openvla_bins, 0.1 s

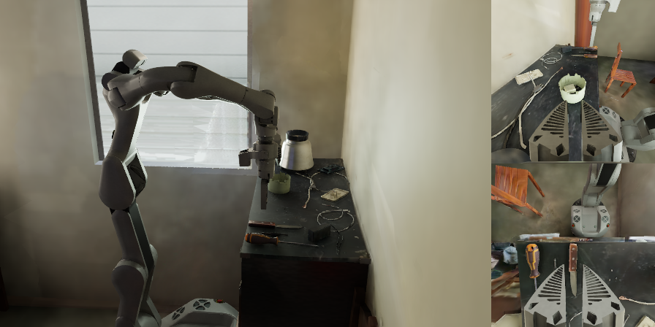R 69 147 1678, 0 94 34, 11 -34 93, 41. L 134 0 2110, 10 86 -50, -99 4 -12, 32. Camera 814, 0 -94 -34

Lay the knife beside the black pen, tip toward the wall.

done
